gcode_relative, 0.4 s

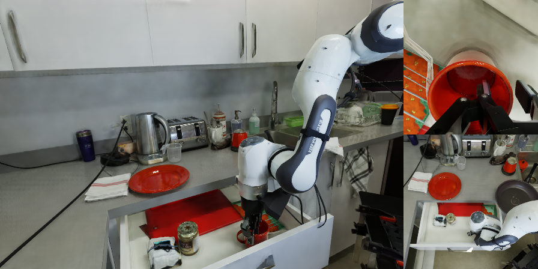R 523 164 64, 1 -1 -100, 11 99 -1, 38. Camera 355 708 573, 52 -82 -25, -85 -52 -7

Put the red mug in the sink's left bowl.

G91 G1 X0.2 Y0.3 Z0.6 A0.2 B0.3 C0.1 S0.2
